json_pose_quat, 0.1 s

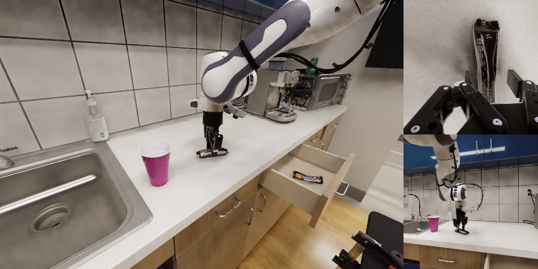R 676 -38 212, -3 1 -100, -90 43 3, 54. Camera 302 370 541, 66 -62 -42, -68 -74 2
{"arm": {"position": [0.676, -0.038, 0.212], "rotation": [0.011, 0.532, -0.847, -0.010], "gripper": 0.054}}

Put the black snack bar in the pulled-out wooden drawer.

{"arm": {"position": [0.681, -0.043, 0.204], "rotation": [0.004, 0.536, -0.844, 0.000], "gripper": 0.053}}
